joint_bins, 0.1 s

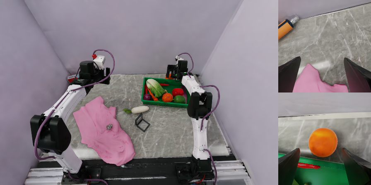R joints 0 146 128 -16 -4 5, 676 -297 99, 84 6 -53, 1 -99 -11, 85. L joints -10 103 90 -14 3 5, 524 216 241, 87 -20 -45, -24 -97 -5, 85. Camera -73 5 823, 62 -3 -79, -4 -100 1

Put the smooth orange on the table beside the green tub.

128 128 128 128 128 128 255 128 128 128 128 128 128 255
